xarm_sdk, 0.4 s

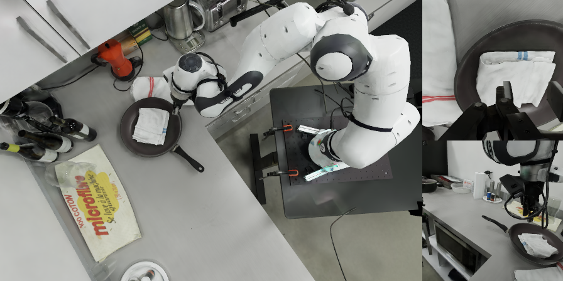R 629 -232 457, 28 7 -96, 19 97 13, 41. Camera 500 114 1448, -1 -19 -98, -100 7 0
arm.set_servo_cartesian([628.6, -232.0, 457.2, 172.3, 14.8, 166.9])
arm.set_gripper_position(390)

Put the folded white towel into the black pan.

arm.set_servo_cartesian([631.7, -232.2, 455.0, 172.1, 14.8, 166.9])
arm.set_gripper_position(386)
